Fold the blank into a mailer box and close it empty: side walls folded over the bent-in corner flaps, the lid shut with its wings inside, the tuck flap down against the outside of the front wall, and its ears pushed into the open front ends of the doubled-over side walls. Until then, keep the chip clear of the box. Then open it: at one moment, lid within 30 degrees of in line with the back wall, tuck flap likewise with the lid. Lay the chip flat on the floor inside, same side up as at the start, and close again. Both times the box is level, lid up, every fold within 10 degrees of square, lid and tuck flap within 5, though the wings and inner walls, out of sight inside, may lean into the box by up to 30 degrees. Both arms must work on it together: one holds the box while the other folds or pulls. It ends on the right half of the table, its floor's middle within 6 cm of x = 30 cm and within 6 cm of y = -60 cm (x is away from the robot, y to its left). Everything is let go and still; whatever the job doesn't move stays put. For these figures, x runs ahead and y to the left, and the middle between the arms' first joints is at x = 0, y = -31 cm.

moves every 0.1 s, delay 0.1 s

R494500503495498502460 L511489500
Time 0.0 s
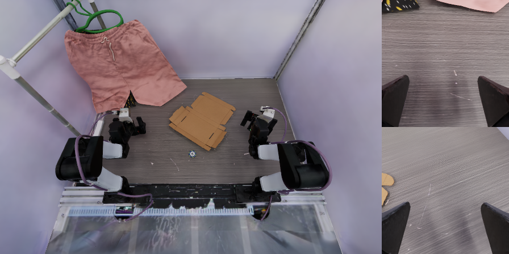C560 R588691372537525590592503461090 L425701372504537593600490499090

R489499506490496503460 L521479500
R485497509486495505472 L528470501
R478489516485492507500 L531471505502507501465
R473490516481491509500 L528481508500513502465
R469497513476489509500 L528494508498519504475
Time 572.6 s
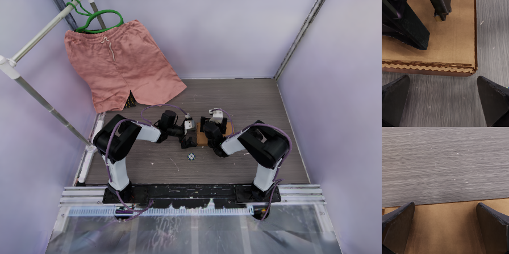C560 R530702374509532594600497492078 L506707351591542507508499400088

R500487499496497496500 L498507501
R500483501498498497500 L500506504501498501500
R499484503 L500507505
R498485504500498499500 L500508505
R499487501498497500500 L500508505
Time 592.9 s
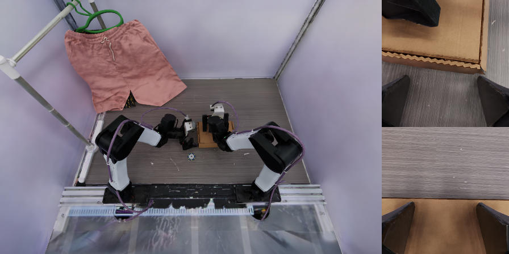C560 R532702375500543590600494503078 L506709352589542517519499402088

R498494503
R498494503
R498494502
R498495501
R498497500
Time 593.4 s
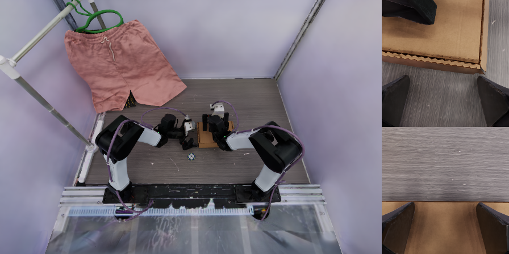C560 R532701376500543590600494502078 L506709352589542517519499402088

R498497500
R498497500
R498497500
R498497500
R498497500
R499497501
R500497501
R499497501
R499498500
R499497501
R499498501
R499499501
R498501501
R499503501
R499506501501500501500
R500510500
R500514498
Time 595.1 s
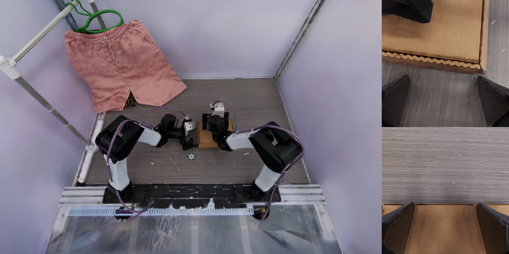C560 R531699377500540592600496502078 L506709352589542517519499402088

R502521495
R504526492496500498500
R505526491496500497500
R506525489495500497500
R507525486495500496500
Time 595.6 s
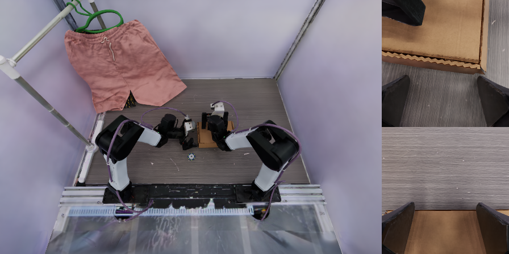C560 R530700378499537593600499502078 L506709352589542517519499402088

R508525484494500496500
R508525482494500495500
R506524482494499496500
R505523482495499496500
R505522484495499496500
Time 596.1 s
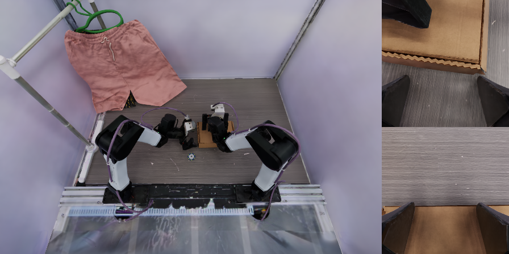C560 R531701376499539592600498501078 L506709352589542517519499402088

R505520486495499496500
R505518488496499496500
R505518488496499496500
R505518488496499496500
R505519488495499496500
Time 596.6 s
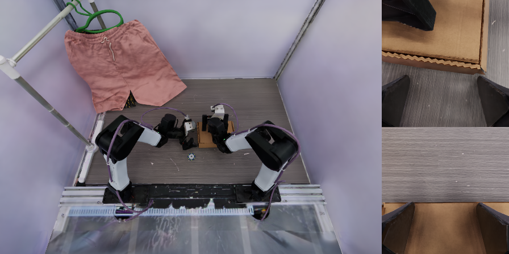C560 R531702375499538592600498502078 L506709352589542517519499402088

R505517489495500496500
R505516491495500496500
R504516491495499496500
R504516492495499496500
R504515493495499496500
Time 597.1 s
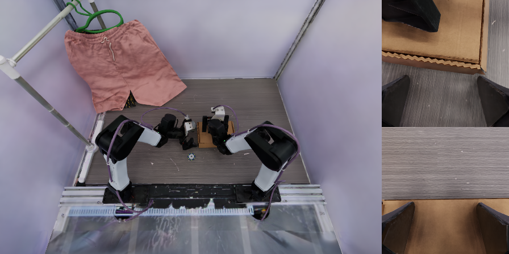C560 R531702375500537593600499501078 L506709352589542517519499402088

R504515493494499496500
R504515493494499496500
R504515493494499496500
R504515491494499496500
R504515489494499496500
R504516488494499496500
R504516486494499496500
R504517485494499496500
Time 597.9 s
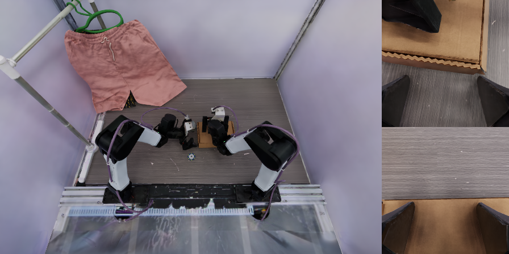C560 R531702374500536593600499500078 L506709352589542517519499402088

R504517484494498496500
R503517486493498496500
R503517488493498496500
R503517489492498496500
R503516489492498496500
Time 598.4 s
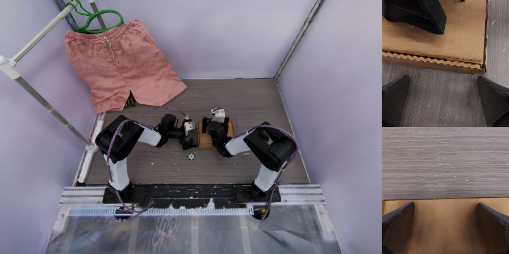C560 R531702373501535594600499500078 L506709352589542517519499402088

R503517490492498496500
R503517492492498496500
R503517492492498496500
R503517492492498496500
R503516492492498496500
R503516492492498496500
R503516492492498496500
R503516492492498496500
R503516492492498496500
R503516492493498496500
R503516492493498496500 L501500499
R503516492493498496500 L502500499
R503517492492498496500 L503500499
R503517492492498496500 L504500498
R503516492493498496500 L505500498
R503516492493498496500 L505500498
R503516492493498496500 L506500499
R503517492492498496500 L505500500
R503517492492498496500 L505500500
R503516492492498496500 L504501500
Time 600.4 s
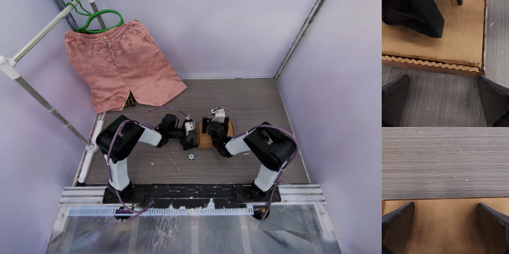C560 R531702373501535594600499500078 L507709351589542516518499402088

R503516492492498496500 L503500499
R503516492493498496500 L503500499
R503516492493498496500 L503499498
R503516492493498496500 L503499498
R503516492492498496500 L503498497
R503517492492498496500 L503498496
R503516492492498496500 L503498496
R503516492493498496500 L503497495
